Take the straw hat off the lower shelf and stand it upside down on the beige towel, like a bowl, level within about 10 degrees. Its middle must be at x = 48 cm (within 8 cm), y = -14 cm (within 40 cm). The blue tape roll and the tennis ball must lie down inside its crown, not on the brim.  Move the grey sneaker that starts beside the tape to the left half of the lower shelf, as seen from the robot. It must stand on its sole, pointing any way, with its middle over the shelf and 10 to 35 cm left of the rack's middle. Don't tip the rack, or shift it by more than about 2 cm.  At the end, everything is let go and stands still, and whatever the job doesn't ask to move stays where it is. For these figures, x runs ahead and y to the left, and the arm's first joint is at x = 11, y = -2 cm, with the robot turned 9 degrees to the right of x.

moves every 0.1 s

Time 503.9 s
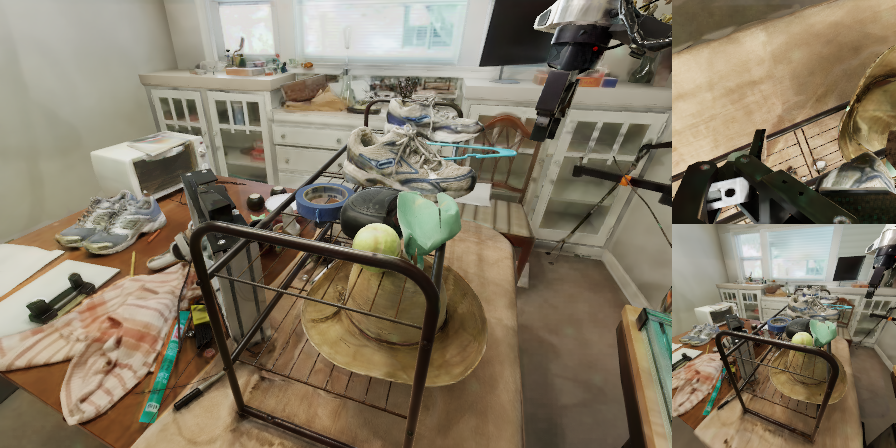C531 R589547388487598488435482426088e674466303

R506502496502495505460
R512504493504489509460
R523507486509480519461
R532508480512473527472
R538509474515467533482
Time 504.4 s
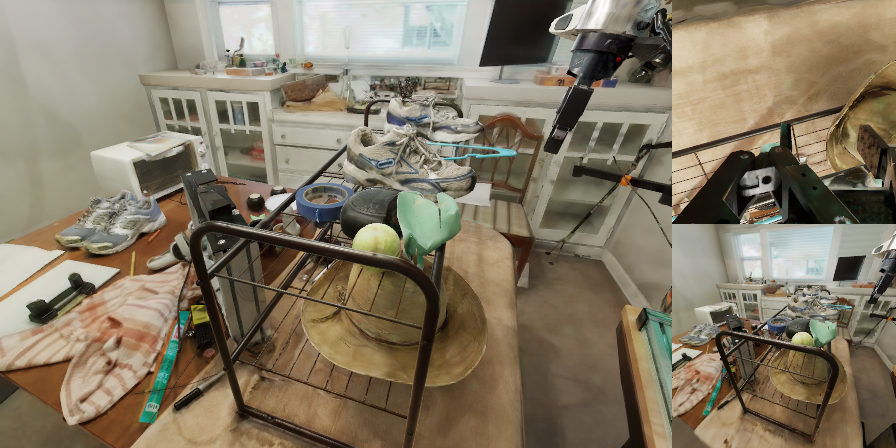C531 R595550387475596490453479414050e684470298

R539508468516465536492
R536508466518463538500
R533508466519463538500
R528509467520462538500
R524510467520462538500
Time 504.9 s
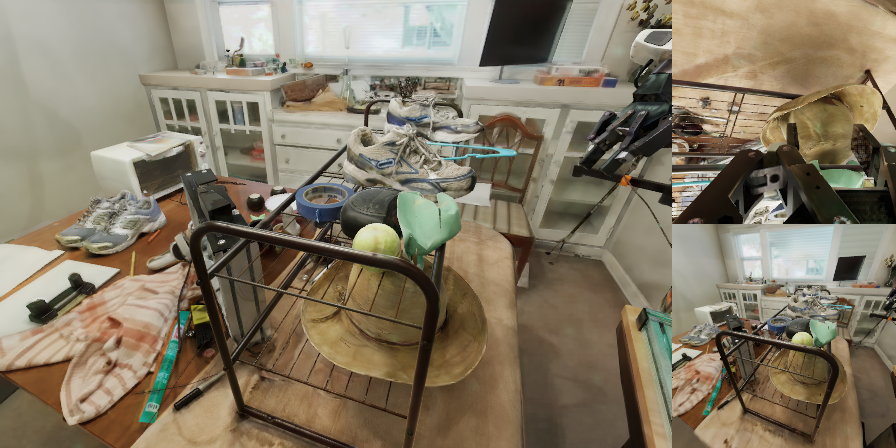C531 R610555378442580487504486401046e710494284

R517513465519462536500
R512515464519461535500
R501521464520461534500
R493526465520460533500
R477533464520460531500
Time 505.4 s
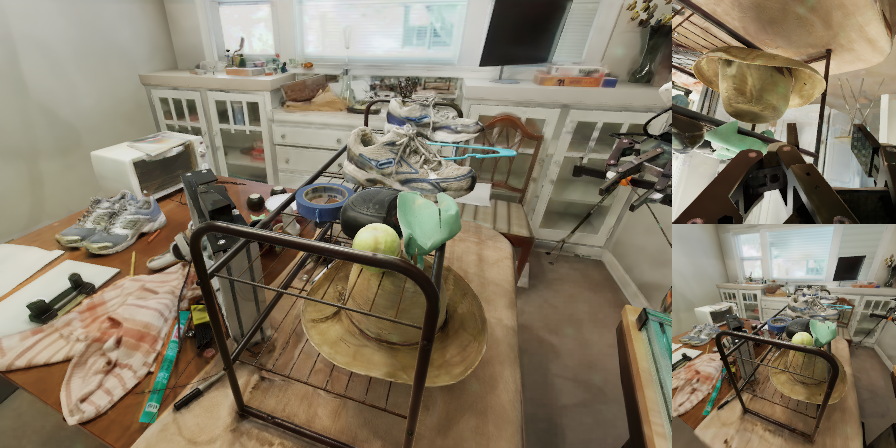C531 R613564366423556469548519414046e723516284

R465538464521459529500
R452544464521459527500
R442549467521460526500
R435552469521463524500
R432554470521464523500
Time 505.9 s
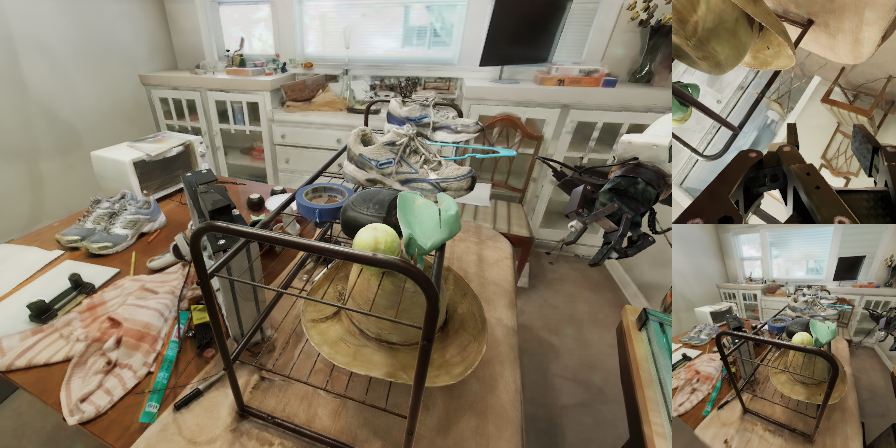C531 R595582352429543444570555454046e731527313

R432552471521468521500
R433550473521472519500
R439541476519480516500
R446533478518485514500
R459522485514491511500
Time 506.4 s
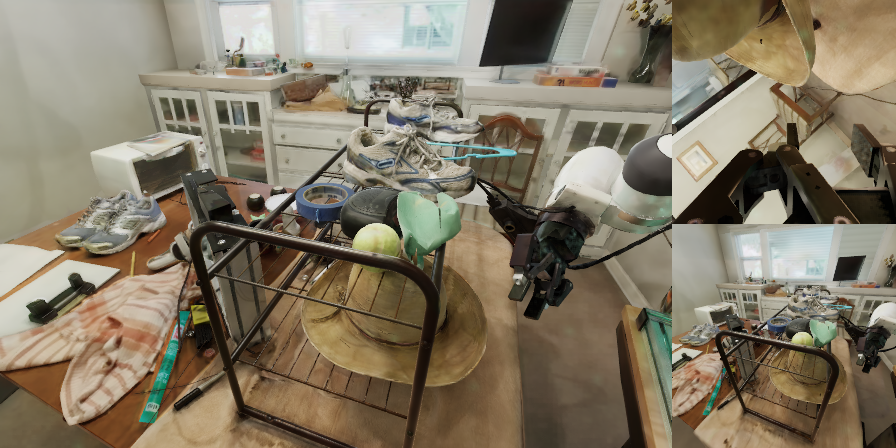C531 R572598340441546433567574492046e722535353

R470515490511495509500
R483509497507498507500
R491505502504500505500
R496502504502501504500
R497501505501501503500
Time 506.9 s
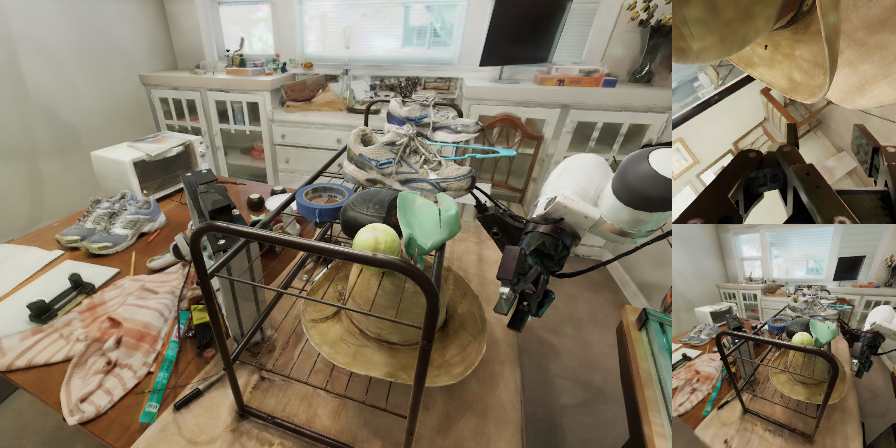C531 R567601338442548434564577499046e717537361

R497501504501501503500
R497500503501501503500
R497500502501501503500
R498499501
hold
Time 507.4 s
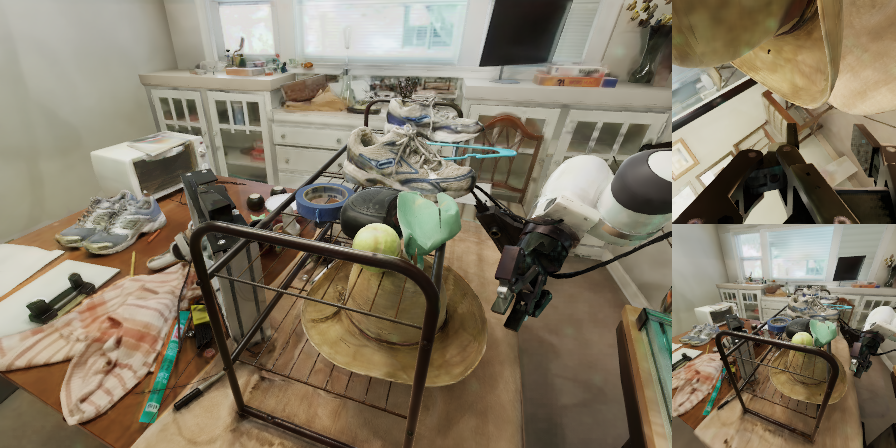C531 R566602338440547435562579500046e717538361

hold
hold
hold
hold
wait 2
R494506496500503500500
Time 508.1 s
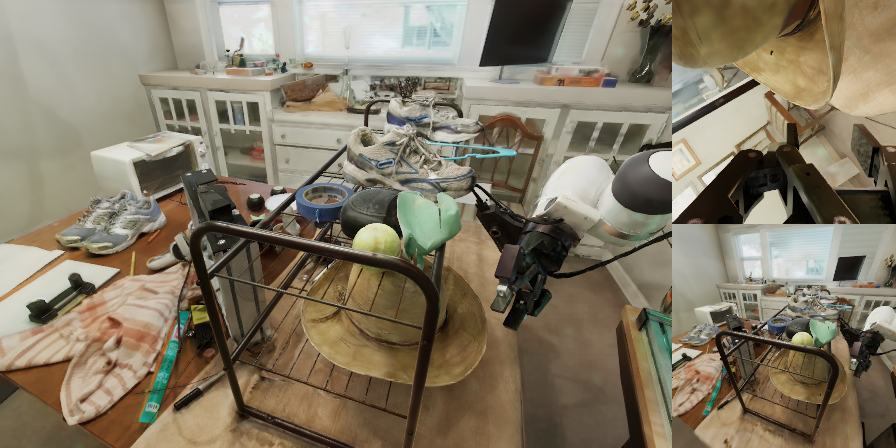C531 R566601339439546436561579499046e717539361

R487512492499506500500
R478520487499510501500
R472525482498511500500
R475524483498509499500
R480521485499506497500
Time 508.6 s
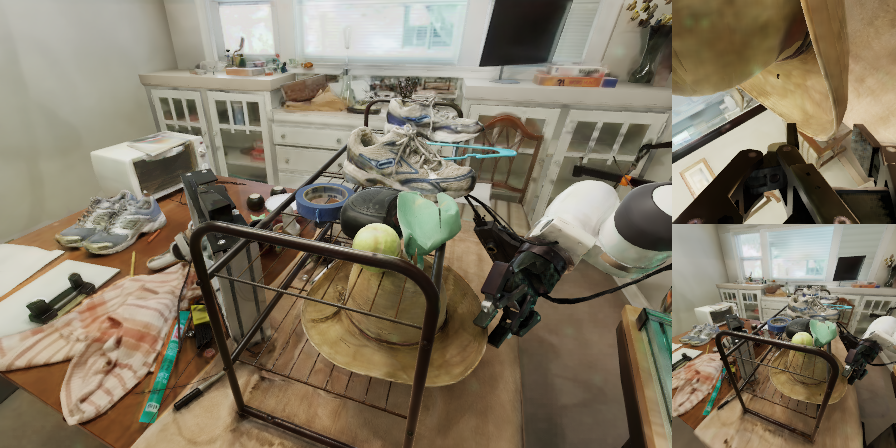C531 R558607335430542443557582491046e712542367

R488515492500503496500
R495511499500502496500e485493514
R500509503501501496500e492492507
R503508504501501496500
R503506504501501496500
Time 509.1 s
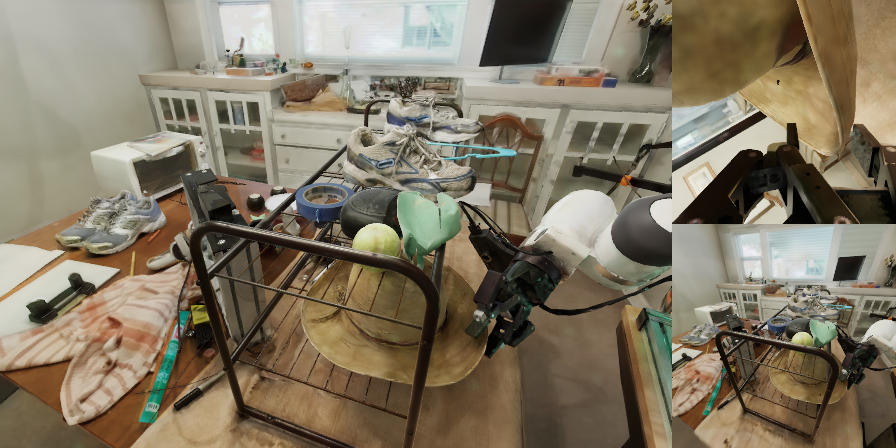C531 R555609333429542444557582490046e708543372

R503505503500501496500
R502505502500500496500
R502504501
R501502500
hold
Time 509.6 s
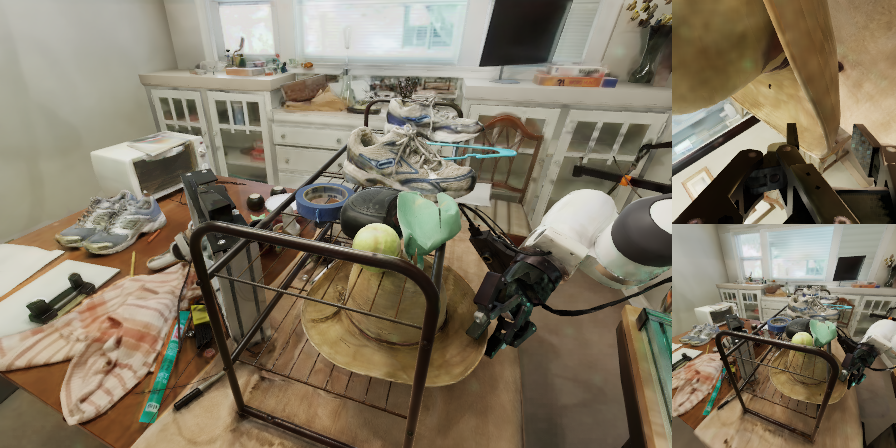C531 R556611334430544444559580489046e707541372

hold
R498499500
hold
hold
hold
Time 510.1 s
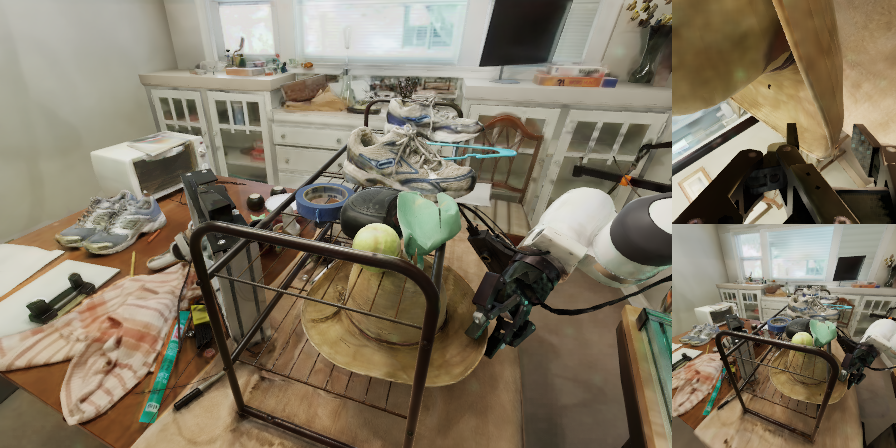C531 R556611334431545444560580490046e706540373

hold
hold
R500499500500501501460
R500499500500501501460
R500499500500500501460
R501499500500500501468
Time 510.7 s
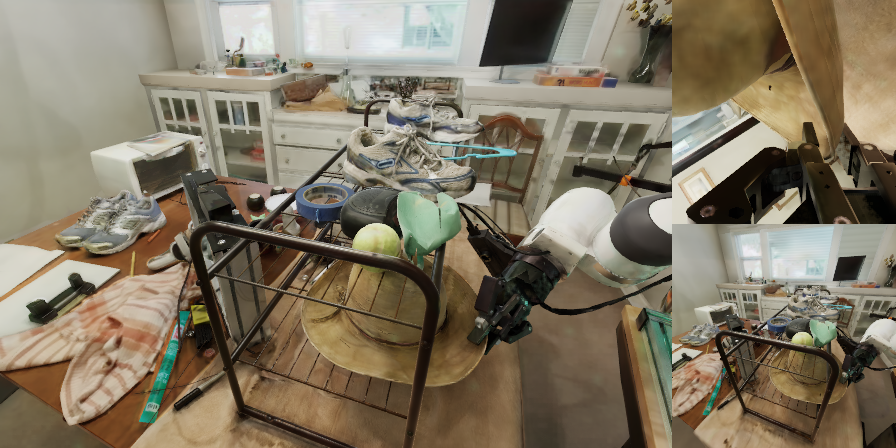C531 R556611334430545444560580490016e706540373

R501499499500500501478
R501499499500500501488
R501499499500500501492
R501499499500500501492
R501499499500500501492
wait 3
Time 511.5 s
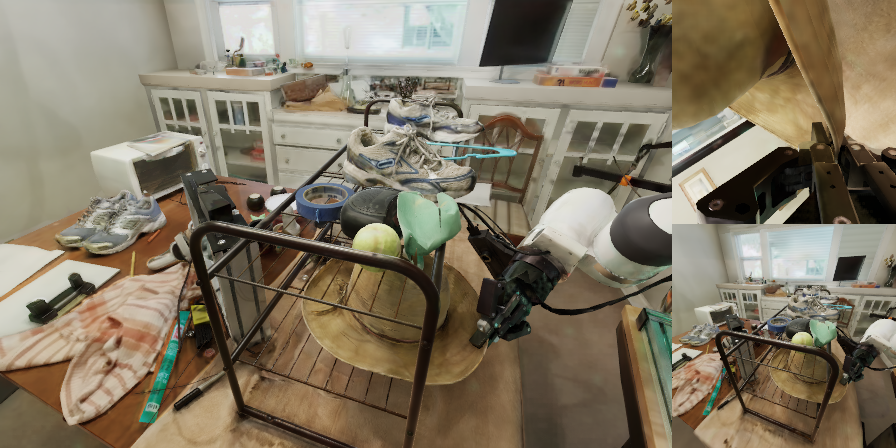C531 R556611334430545444560580490008e707540373

hold
hold
hold
hold
hold
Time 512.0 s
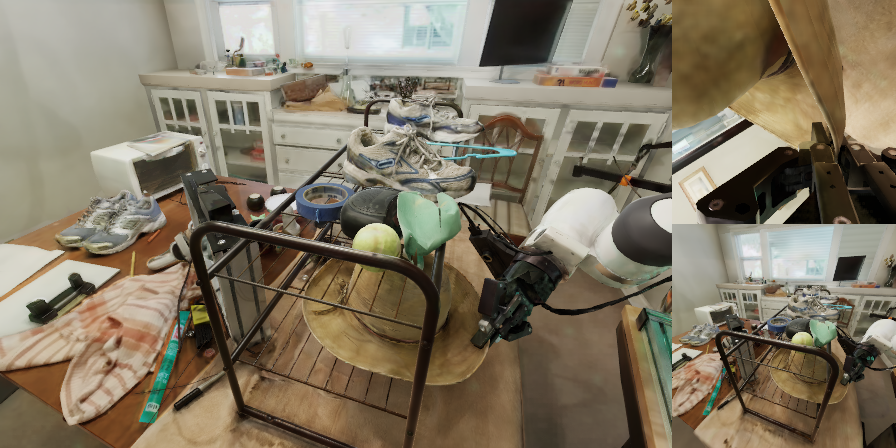C531 R556611334430545444559580490008e707540372

R500495500501500498492
R501490501501500496492
R503484501502500493492
R505481502503501490492
R508484501503500489492
R510488500503500488492e498462496
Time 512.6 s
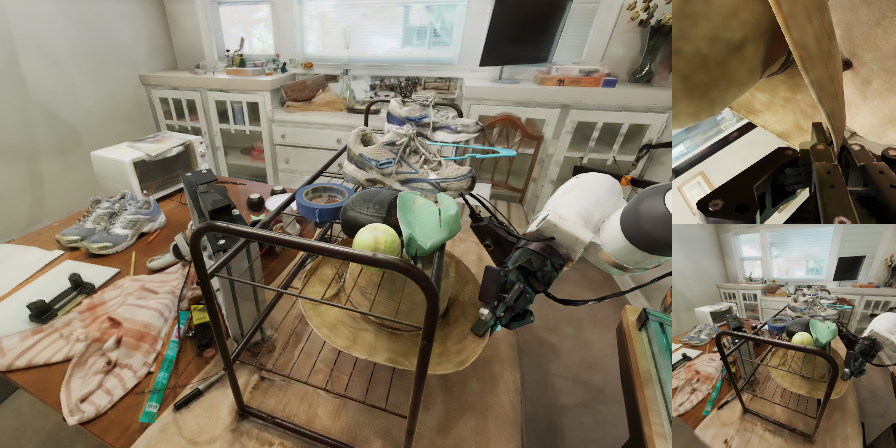C531 R555604334431548446561579491008e707535372

R510495499502499489492
R509499499501499491492
R507502500501499493492
R505503500500500494492
R504503501500500495492
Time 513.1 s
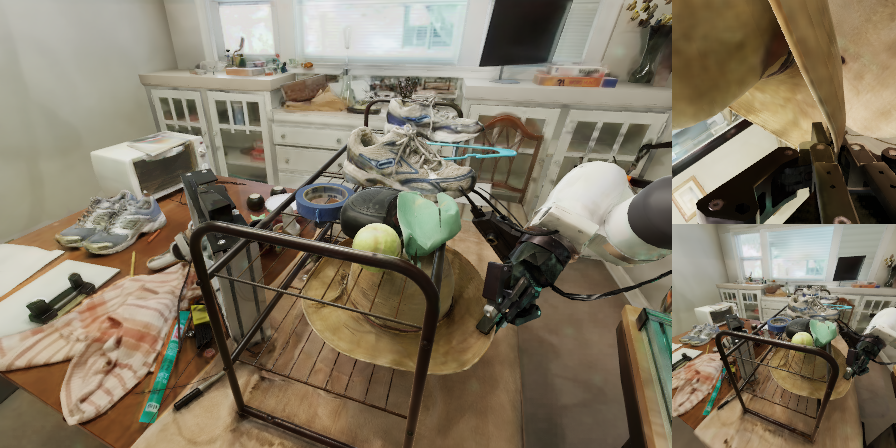C531 R557603334433551446565576492008e707531371

R504502501500500495492
R503502501501500496492
R502502501501500497492
R502502501
R501501500
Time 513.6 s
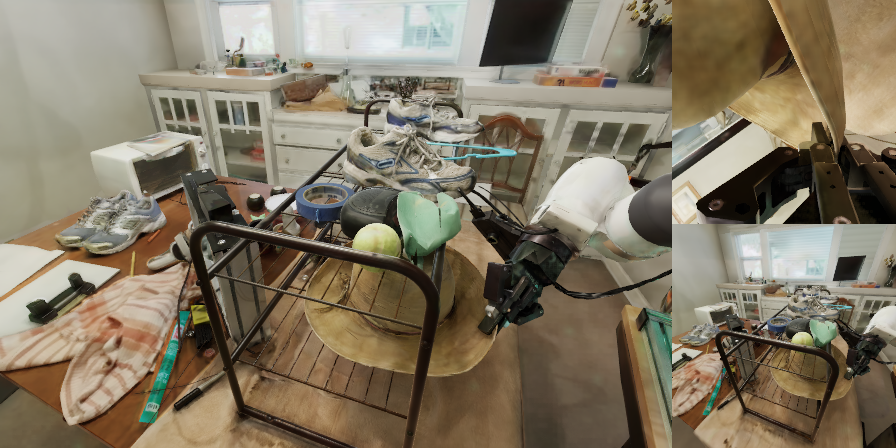C531 R558603334436554446568573493008e707528371

hold
hold
R498499499
R498499499
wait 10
R499499501
R499499501
R507500501498499499492
R515500501497499497492
R525501502497497496492
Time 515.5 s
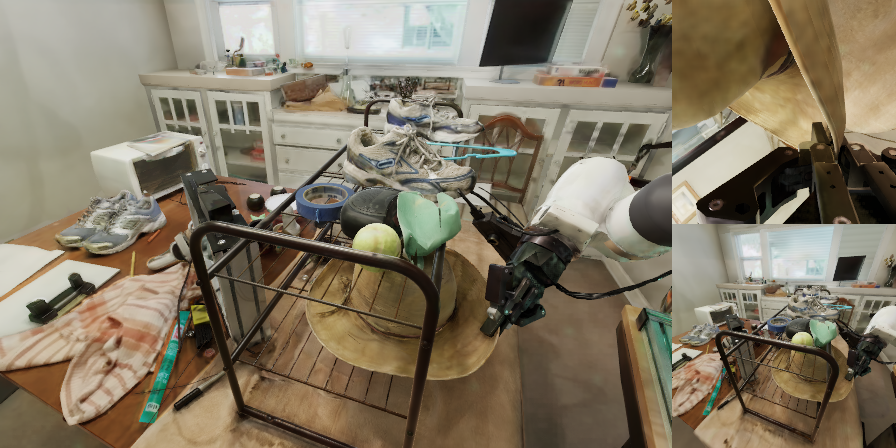C531 R559604334437555445569572493008e708528369

R533500503496496495492
R538499504497494497492
R541497503498493500492e541514452
R542497503499491502492e540516450
R542496502499491504492
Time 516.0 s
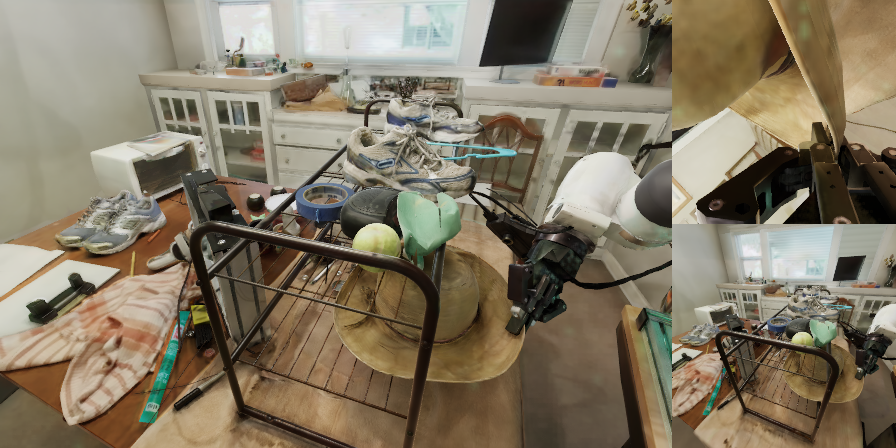C531 R572606337443558441573568496008e718530358

R541495503499490505492
R541495502499490505492
R542494503498489505492
R544493504498489505492e522516452
R546490505498489505492e521520450
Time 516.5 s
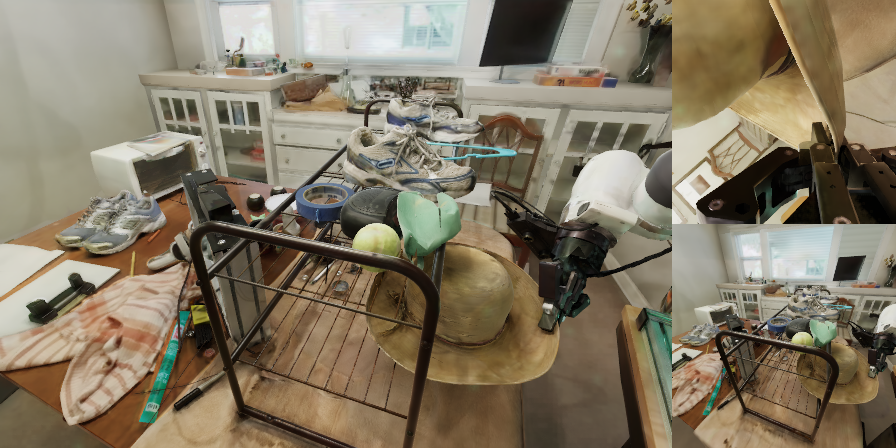C531 R587607339449557436572570504008e727532342

R547486506497490506492
R549479508494490507492
R550475510492491506492
R552468515487492503492e508517473
R552462520482493499492e504514489
